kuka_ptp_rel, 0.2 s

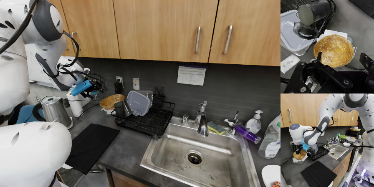R joints 32 29 0 -109 -50 142 40, 614 294 362, 44 -28 -85, -40 79 -46, 88. Camera -61 -336 808, 81 36 -46, 38 -93 -6

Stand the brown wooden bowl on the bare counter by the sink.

PTP_REL {A1 2.14, A2 3.67, A3 -0.63, A4 2.46, A5 -2.08, A6 1.87, A7 2.59}
